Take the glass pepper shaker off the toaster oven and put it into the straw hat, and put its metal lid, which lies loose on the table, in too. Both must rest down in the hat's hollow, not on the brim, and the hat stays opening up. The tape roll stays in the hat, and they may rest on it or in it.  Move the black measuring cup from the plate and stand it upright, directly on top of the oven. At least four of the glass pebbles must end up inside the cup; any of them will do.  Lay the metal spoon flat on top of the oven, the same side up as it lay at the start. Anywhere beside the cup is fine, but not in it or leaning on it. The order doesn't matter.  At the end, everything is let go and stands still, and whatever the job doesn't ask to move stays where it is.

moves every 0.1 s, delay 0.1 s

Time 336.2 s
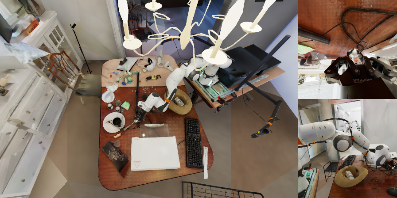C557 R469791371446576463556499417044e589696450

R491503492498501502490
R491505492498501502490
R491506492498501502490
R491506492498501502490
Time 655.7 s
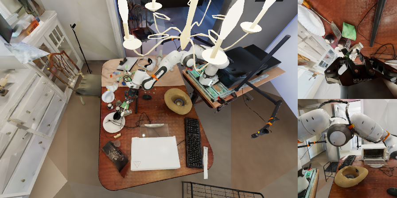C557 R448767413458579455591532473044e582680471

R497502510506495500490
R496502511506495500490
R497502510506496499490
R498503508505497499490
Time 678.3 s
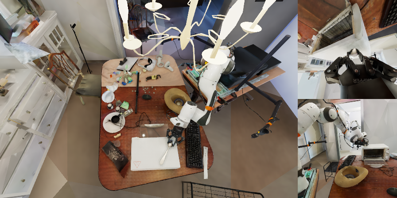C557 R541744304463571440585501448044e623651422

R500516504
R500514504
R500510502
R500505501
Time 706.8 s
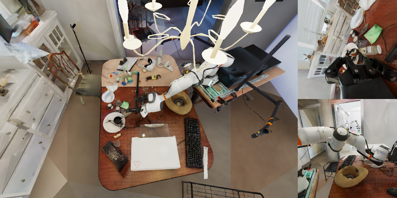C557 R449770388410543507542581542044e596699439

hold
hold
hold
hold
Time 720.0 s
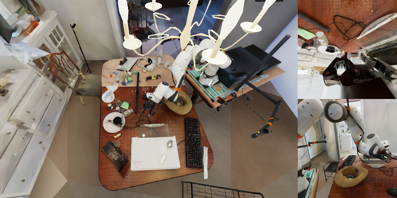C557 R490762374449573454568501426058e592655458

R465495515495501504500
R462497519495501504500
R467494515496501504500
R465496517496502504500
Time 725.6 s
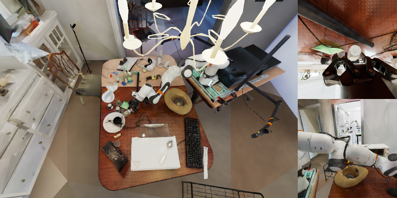C557 R450793400442569457559499419058e588715464

hold
R499499499
R499498498
hold
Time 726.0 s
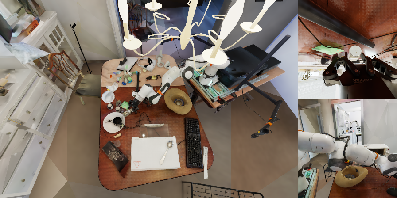C557 R450794400442569457559499419058e589716463

hold
hold
hold
hold
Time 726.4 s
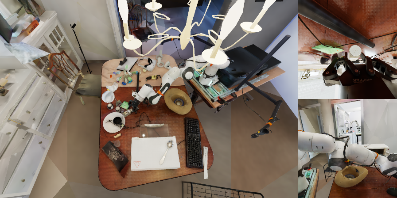C557 R450794400441569457559500420058e590716462

hold
hold
hold
R501500499500499500460
R501500499500499500460
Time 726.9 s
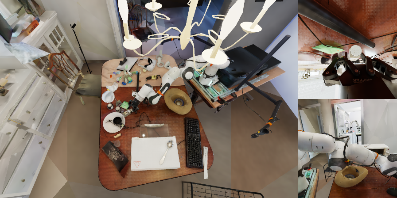C557 R449793400441568457559500419056e590716462

R501500499499499500460
R501501499499500500460
R501501499499500500460
R501501499499500500461
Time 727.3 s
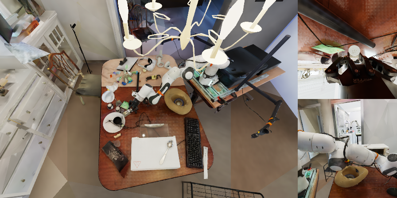C557 R449793400441568457559501420040e590716462

R501501499499500500461
hold
hold
hold
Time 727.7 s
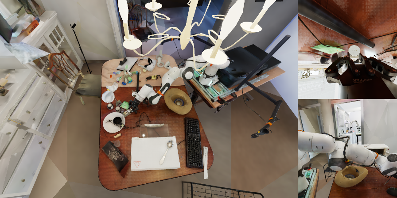C557 R450793399441568456559500420040e589716462

hold
R502498502
R504495503
R505488505
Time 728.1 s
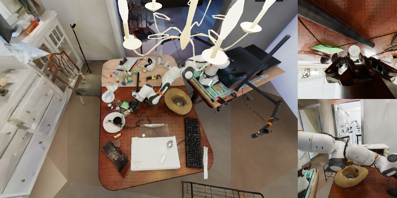C557 R450793399440567456559500420040e589715463

R506481506
R506473507
R506469507
R507469507502500498490
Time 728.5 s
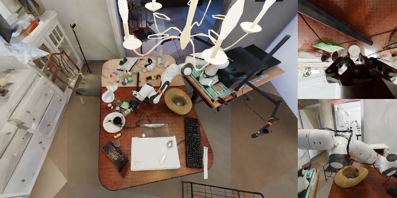C557 R451790400440566455559500420040e585707468

R508470507502500498490
R508478506
R507486504
R505492503
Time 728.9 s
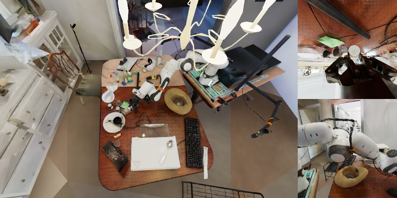C557 R452783401441567455560500420040e582697472

R503494501
R501494500
R499493500
R498493500
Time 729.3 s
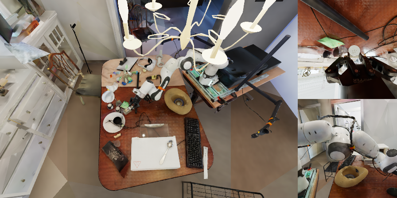C557 R453783402441568456560500420040e581694473

R498494499
R499496498
R500499498
R500501498
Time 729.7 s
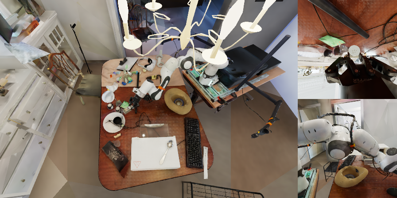C557 R453781402441568457559500420040e581693473

R500502499
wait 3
R506495492500499500490
R512488485
R523477473500497500490
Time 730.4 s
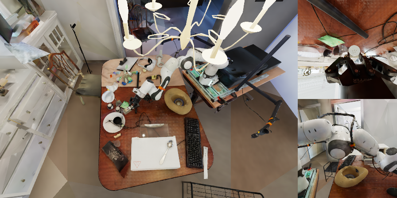C557 R453781401441568456560500420040e581692473

R531467464501496499490
R537461460501495499490
R541458461501496498490
R543459463501496498490
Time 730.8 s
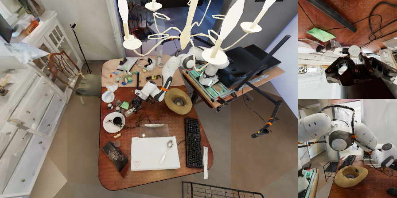C557 R460773390442567454563501422040e582683469

R543461465501496498490
R544462466501497498490
R544462465501497498490
R544461464502497498490
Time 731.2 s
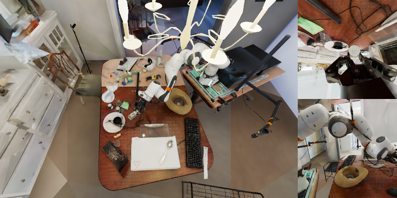C557 R471761377444567451566501425040e585669464

R544461463501496498490
R543460462501496498490
R543461462501496498490
R543462462502496498490
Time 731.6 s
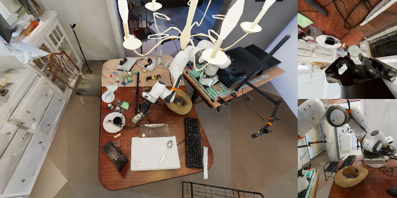C557 R482750365447568449569500428040e591657458

R544463461502496498490
R544464459502496498490
R544466458502496498490
R541471460502497497490
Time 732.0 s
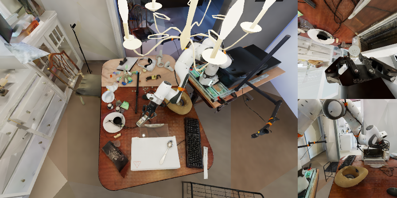C557 R493739352448567447572501431040e597648453

R538477461502497497490
R532483466502497498490
R530487465502497498490
R529491463502497498490
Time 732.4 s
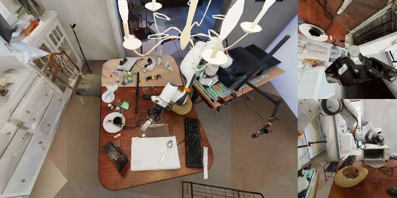C557 R502731341451568446574501433040e604643447

R527492463502497498490
R526493458501496498490
R525494454501496499490
R522495455501497499490
